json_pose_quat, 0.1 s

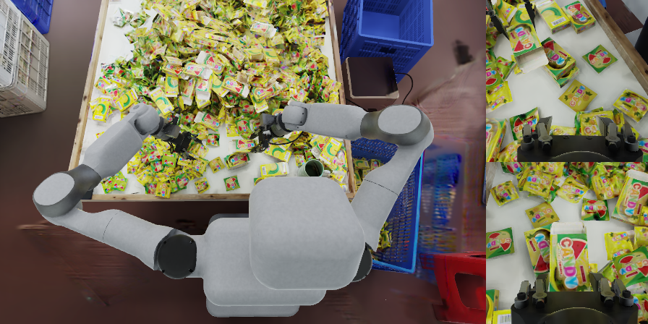R 438 16 76, -3 50 -87, 100 4 -2, 55. L 404 228 90, -11 -51 -85, -93 35 -9, 64. Camera 5 52 1214, 30 0 -95, -1 -100 0
{"right": {"position": [0.438, 0.016, 0.076], "rotation": [0.192, -0.673, -0.693, -0.173], "gripper": 0.055}, "left": {"position": [0.404, 0.228, 0.090], "rotation": [0.195, 0.536, -0.799, 0.188], "gripper": 0.064}}

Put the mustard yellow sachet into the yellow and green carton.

{"right": {"position": [0.440, 0.002, 0.076], "rotation": [0.207, -0.612, -0.746, -0.163], "gripper": 0.015}, "left": {"position": [0.405, 0.217, 0.079], "rotation": [0.200, 0.475, -0.842, 0.157], "gripper": 0.063}}
